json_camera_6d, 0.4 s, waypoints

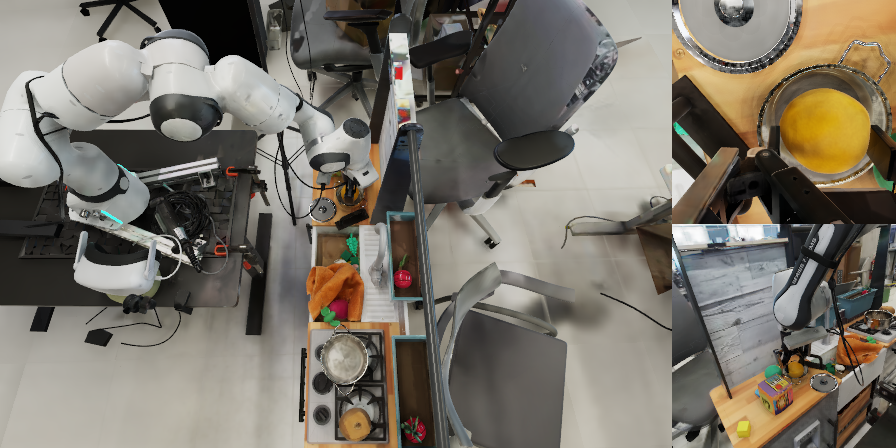R 51 -110 1199, 0 40 92, 17 -90 39, 66. Camera 1096, 0 -40 -92
{"arm": {"position": [0.051, -0.110, 1.199], "rotation": [-0.986, -0.155, 0.063, 0.168, -0.904, 0.394], "gripper": 0.066}}

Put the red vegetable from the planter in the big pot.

{"arm": {"position": [0.054, -0.115, 1.049], "rotation": [-0.977, -0.045, 0.210, 0.126, -0.912, 0.390], "gripper": 0.066}}
